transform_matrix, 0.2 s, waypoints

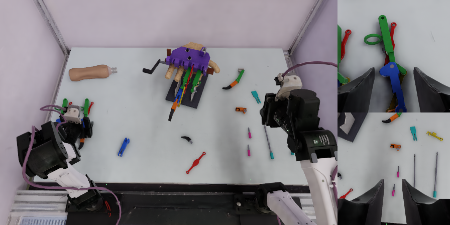R 242 -283 268, 83 7 -55, 9 -100 0, 27. L 327 403 30, 94 -10 -32, -13 -99 -5, 62. Camera -174 18 958, 51 2 -86, 2 -100 -1
right matrix: 0.546 0.086 0.834 0.242 0.047 -0.996 0.072 -0.283 0.837 0.000 -0.548 0.268; gripper: 0.027
left matrix: 0.312 -0.126 0.942 0.327 -0.085 -0.991 -0.104 0.403 0.946 -0.048 -0.320 0.030; gripper: 0.062

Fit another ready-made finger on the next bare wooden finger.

right matrix: 0.547 0.087 0.833 0.242 0.048 -0.996 0.072 -0.283 0.836 0.001 -0.549 0.268; gripper: 0.028
left matrix: 0.316 -0.100 0.944 0.336 -0.068 -0.994 -0.083 0.405 0.946 -0.038 -0.321 0.025
